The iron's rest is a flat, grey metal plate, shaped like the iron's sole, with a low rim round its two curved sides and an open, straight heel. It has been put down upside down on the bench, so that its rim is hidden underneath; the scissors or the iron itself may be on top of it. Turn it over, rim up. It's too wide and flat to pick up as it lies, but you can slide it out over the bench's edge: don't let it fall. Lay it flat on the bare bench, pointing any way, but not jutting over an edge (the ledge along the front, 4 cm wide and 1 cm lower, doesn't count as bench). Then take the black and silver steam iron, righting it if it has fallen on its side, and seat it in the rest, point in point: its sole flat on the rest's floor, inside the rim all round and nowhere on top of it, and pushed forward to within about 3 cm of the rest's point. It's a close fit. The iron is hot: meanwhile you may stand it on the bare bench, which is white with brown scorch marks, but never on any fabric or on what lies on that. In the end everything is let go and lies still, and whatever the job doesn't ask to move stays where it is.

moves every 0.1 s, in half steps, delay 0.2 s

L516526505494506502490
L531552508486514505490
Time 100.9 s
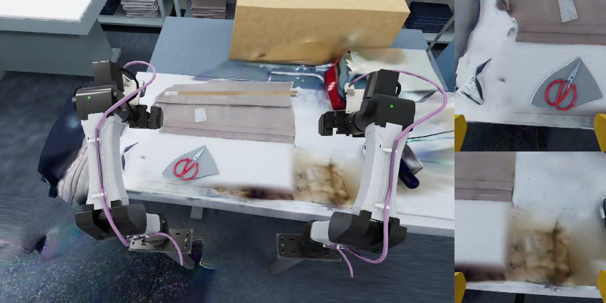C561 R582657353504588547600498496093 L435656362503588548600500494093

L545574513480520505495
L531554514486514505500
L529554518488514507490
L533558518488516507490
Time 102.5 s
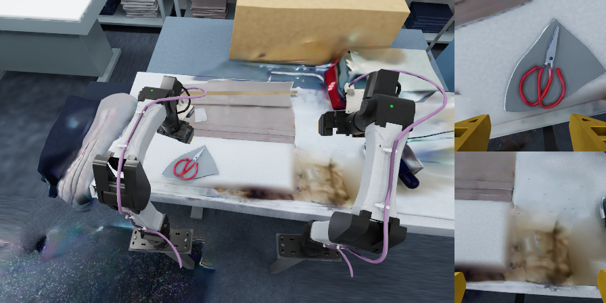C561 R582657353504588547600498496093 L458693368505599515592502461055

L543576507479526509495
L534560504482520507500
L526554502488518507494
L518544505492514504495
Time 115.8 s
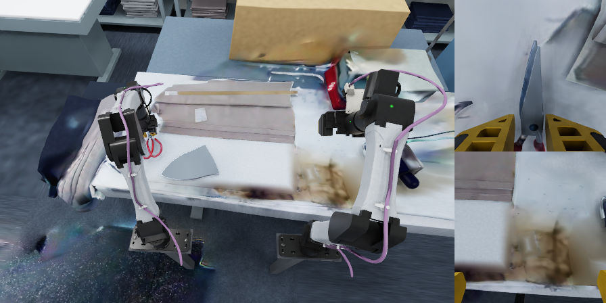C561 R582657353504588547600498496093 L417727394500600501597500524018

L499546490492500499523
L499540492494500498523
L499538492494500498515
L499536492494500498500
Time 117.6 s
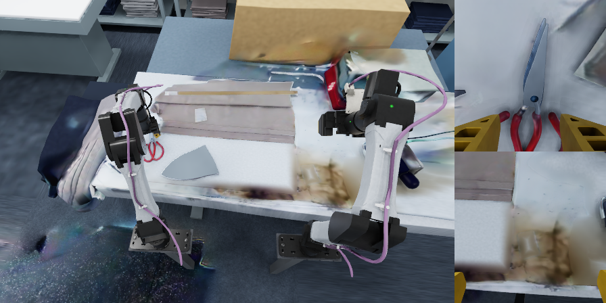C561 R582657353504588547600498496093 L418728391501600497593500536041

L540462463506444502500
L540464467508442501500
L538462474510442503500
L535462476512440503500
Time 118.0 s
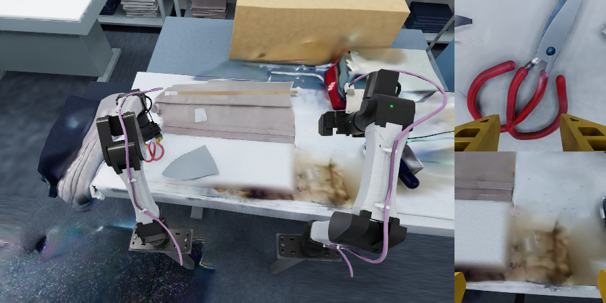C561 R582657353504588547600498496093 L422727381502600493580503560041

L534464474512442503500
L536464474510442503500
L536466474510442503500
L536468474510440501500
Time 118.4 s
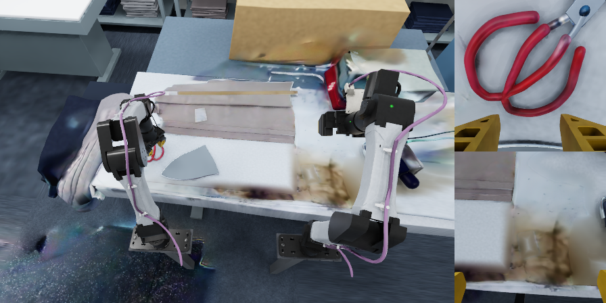C561 R582657353504588547600498496093 L427726375502600494561504580041

L536468470510440501500
L536468470510440501500
L536470472510440501500
L538472470510440501500
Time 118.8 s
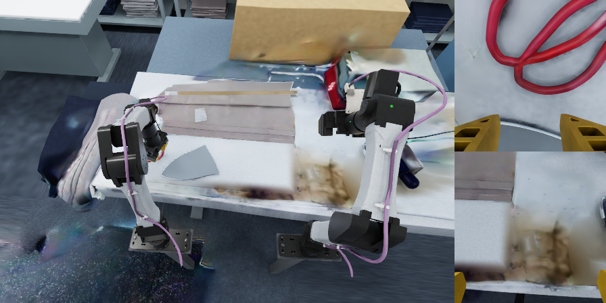C561 R582657353504588547600498496093 L431725369501600495536505593041

L536474468510440501540
L536474468510440501540
L536474468508440499531
L536474468508440499512
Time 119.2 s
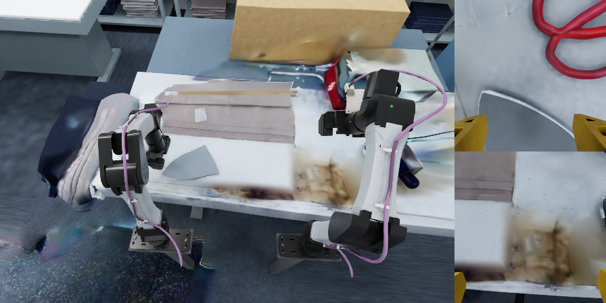C561 R582657353504588547600498496093 L435724364501600496512504599060

L534482468508444499506
L530486470508450499500
L523486481506462500500
L518492493506474500500
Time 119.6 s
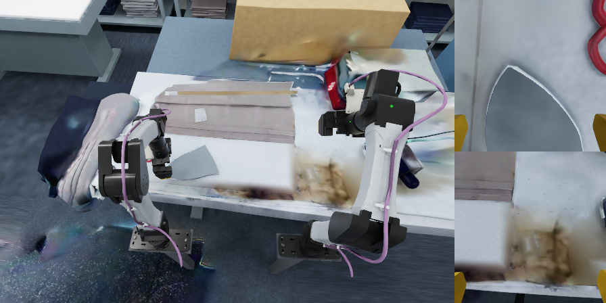C561 R582657353504588547600498496093 L440724357500600497481503598092

L514496499508484499500
L512500497506492498500
L510500497506494498500
L510500499506496498500
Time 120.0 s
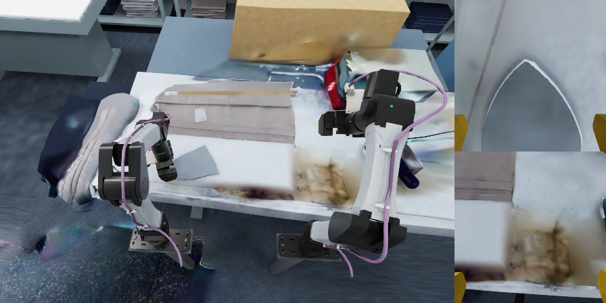C561 R582657353504588547600498496093 L442726355500600498468502595092

L510502499506496498500
L510500497
L510494499
L510490499
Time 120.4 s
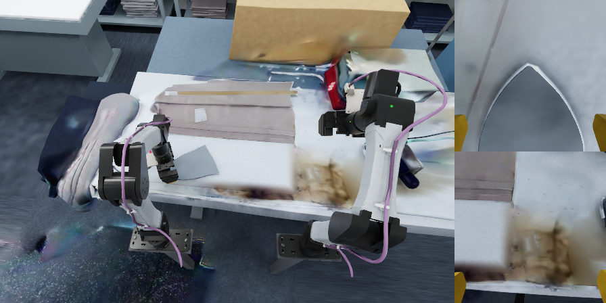C561 R582657353504588547600498496093 L442728355500600499466501594092

L510490499
L510490497
L510490497
L510490495
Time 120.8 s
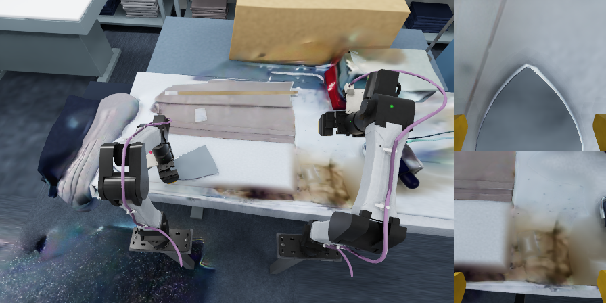C561 R582657353504588547600498496093 L442728355500600500465500594092

L506490498
L504490496
L502494496
L500498496
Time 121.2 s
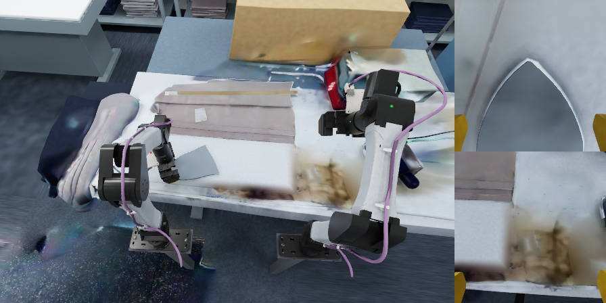C561 R582657353504588547600498496093 L443727356501600501466499594092

L500500494
L500500494
L500500494
L500500496
hold
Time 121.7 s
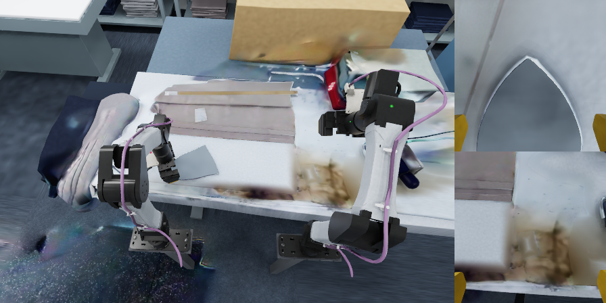C561 R582657353504588547600498496093 L443727355501600501466499594092

hold
hold
hold
hold
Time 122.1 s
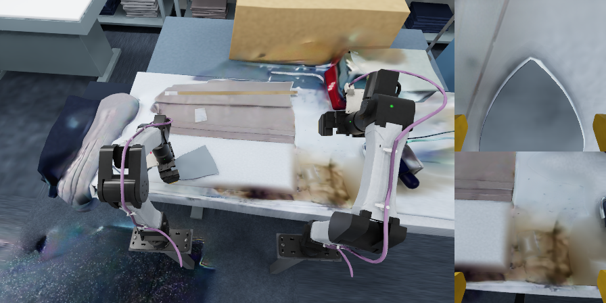C561 R582657353504588547600498496093 L443727355501600501466500594092

L500510500
L500520500
L502528500
L502532506
L503532514
L505534516
L509528517
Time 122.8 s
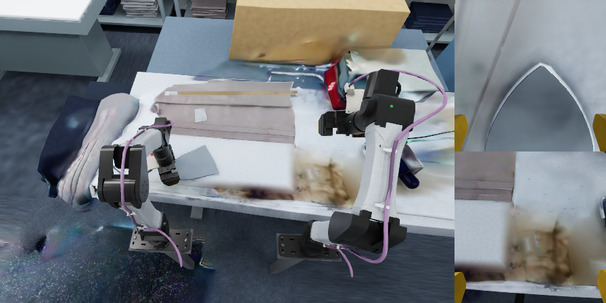C561 R582657353504588547600498496093 L443729353501600499466501594092

L515522517
L517518519
L517516519
L513514519
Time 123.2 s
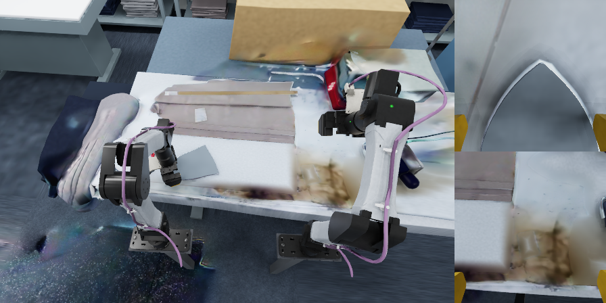C561 R582657353504588547600498496093 L445731354501600499467501594092

L507512520
L503510520
L501508520
L501508520
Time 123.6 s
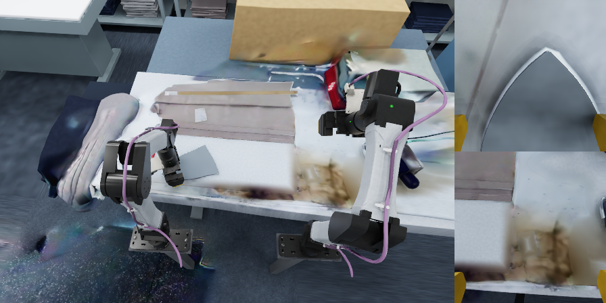C561 R582657353504588547600498496093 L446732354501600499467502594092

L501514520
L501518518
L501518516
L501518510
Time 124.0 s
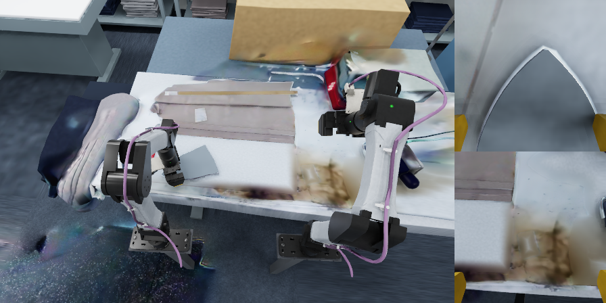C561 R582657353504588547600498496093 L446733355501600499466501594092

L500516506
L500516502
L500516500
L500514498
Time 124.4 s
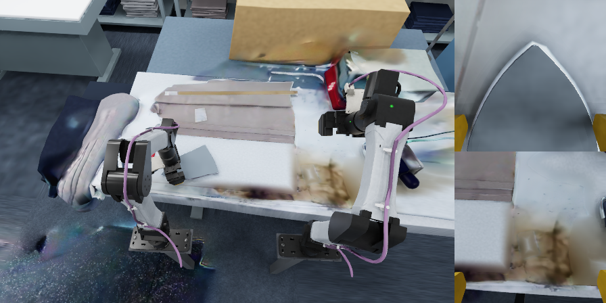C561 R582657353504588547600498496093 L447733356501600502465499594092

L500514498
L500514498
L500514498
L500514498
L500514498
L500514498
L500514498
L502514498
L500508498
L500502498
L500502498496502502491
L500502498496502502491
L500504498496502500482
L500502496498500500482
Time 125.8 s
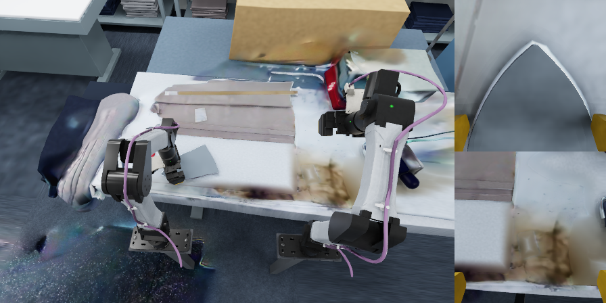C561 R582657353504588547600498496093 L447733357501600502466499594086

L500502498498500500482
L500496496498500500482
L500498496498500500482
L500498496498500502482
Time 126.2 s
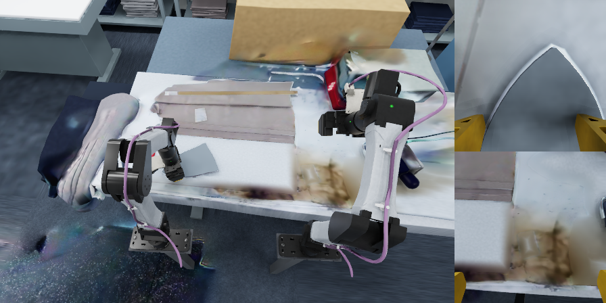C561 R582657353504588547600498496093 L447733356501600501466500594064

L500498498500500502482
L498500498500500502482
L496500500500500502482
L496500500500500502482
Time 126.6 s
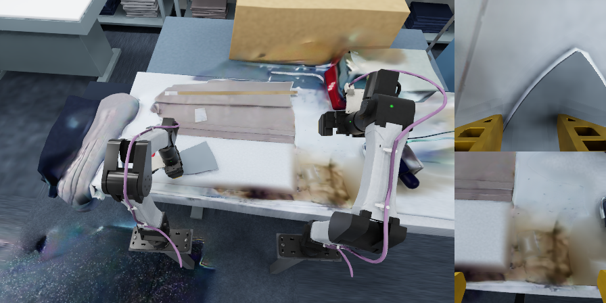C561 R582657353504588547600498496093 L447732356501600500466500594033

L496500502502500502484
L496502506502500502487
L495502508504500502491
L495502508
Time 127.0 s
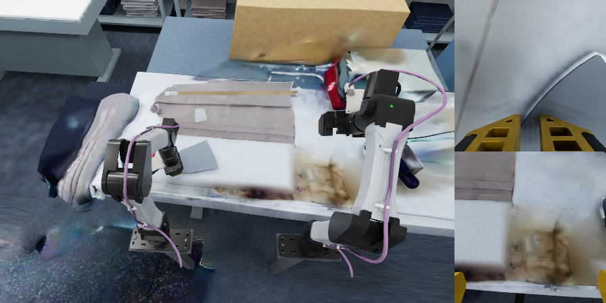C561 R582657353504588547600498496093 L448732355502600498466502594006

L495502508
L494502506
L496502500
L496486494
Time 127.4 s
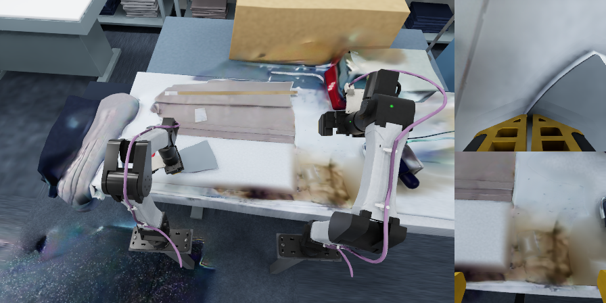C561 R582657353504588547600498496093 L448732356502600501466500594000

L496470492
L496470492
L496470492
L498472496
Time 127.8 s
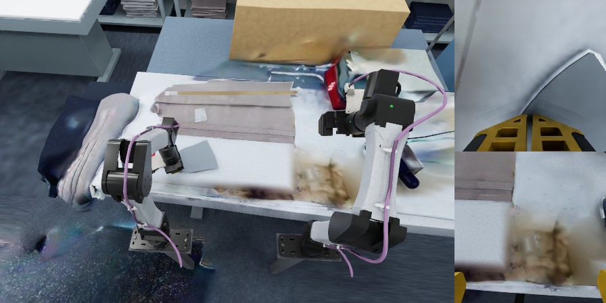C561 R582657353504588547600498496093 L448732357502600502466499594000

L498472498
L498472500
L498472500
L498476502
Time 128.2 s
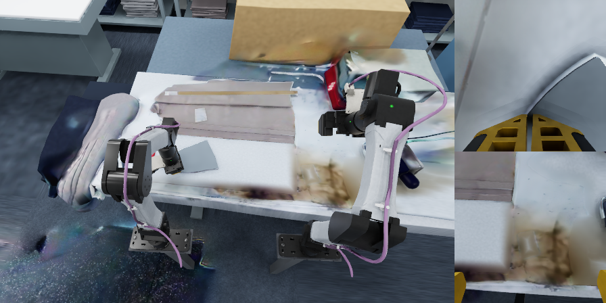C561 R582657353504588547600498496093 L447732356501600500466501594000

L500484498
L500494496
hold
hold
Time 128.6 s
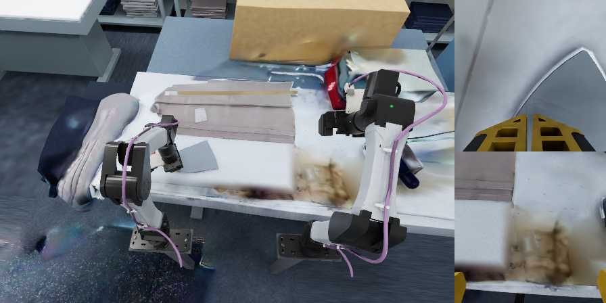C561 R582657353504588547600498496093 L447728356501600501466500594000

hold
hold
L495498512500500500540
L489494521500500500540
L486494527500502500540
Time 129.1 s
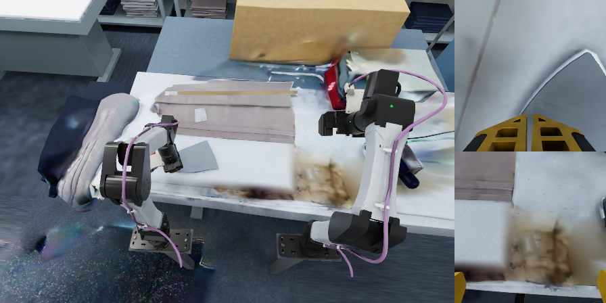C561 R582657353504588547600498496093 L447728356501600500466500594008

L482502525498504500540
L485514509494504500540
L486520505492506501526
L488518505492506501510
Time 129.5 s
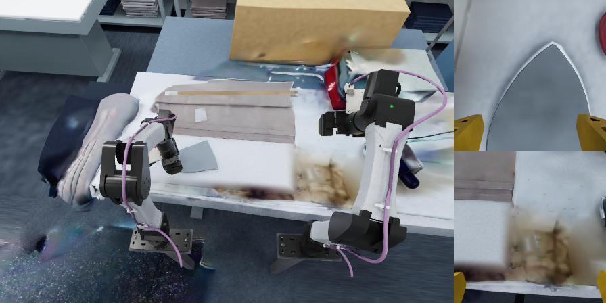C561 R582657353504588547600498496093 L446725361501600504466497594074

L489518511492506501500
L487518513494508500500
L487518511494508500500
L487520509494508500500
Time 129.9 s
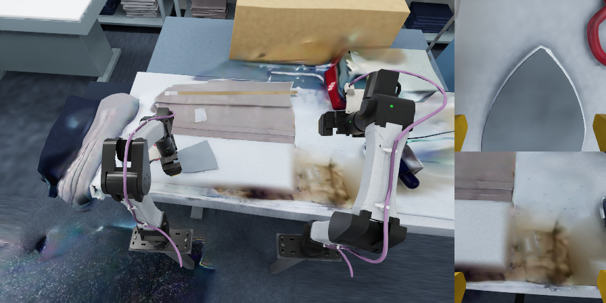C561 R582657353504588547600498496093 L444725363501600503468497595092

L488520507494506500500
L492518503494504500500
L494518500494504500500
L496518498494502500500
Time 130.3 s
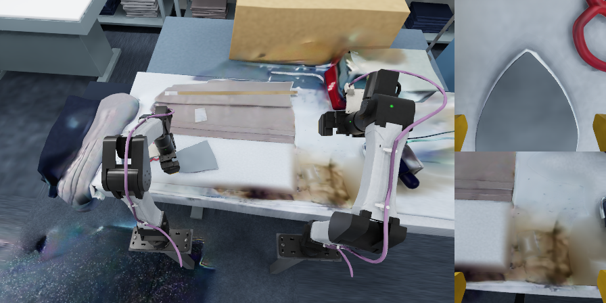C561 R582657353504588547600498496093 L443726364501600503470497595092

L496518498494502500500
L496518498494502500500
L496514498
L496508500
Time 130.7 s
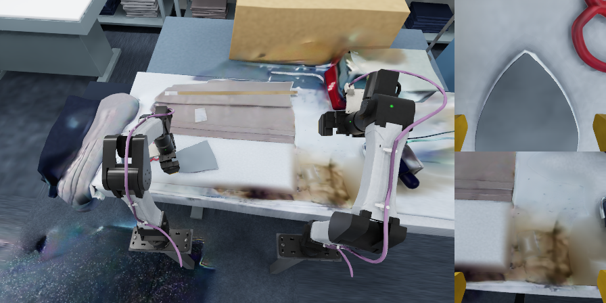C561 R582657353504588547600498496093 L443726365501600503471498596092

hold
hold
hold
hold
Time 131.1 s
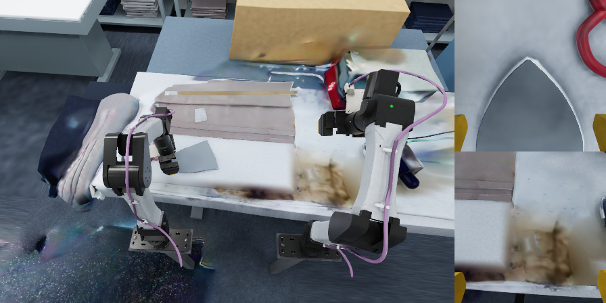C561 R582657353504588547600498496093 L443728364501600500472500596092

L498508502
L498518500
L496524500
L496528498
L496528492
L497530490
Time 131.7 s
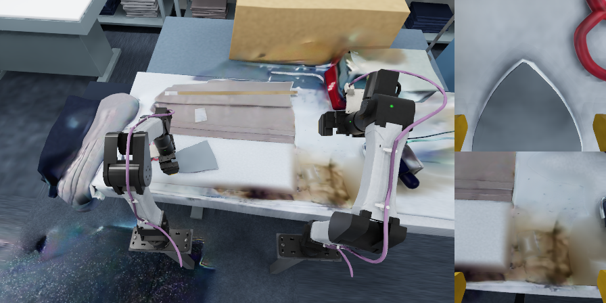C561 R582657353504588547600498496093 L442729365501600501472500596092

L499528490
L501528490
L501528490
L501524490
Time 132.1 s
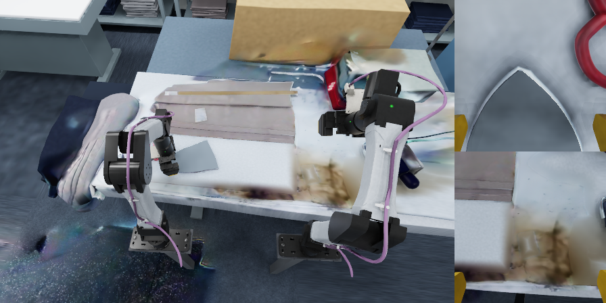C561 R582657353504588547600498496093 L442732365501600501472499596092

L501518490
L501514490
L501512488
L501512488
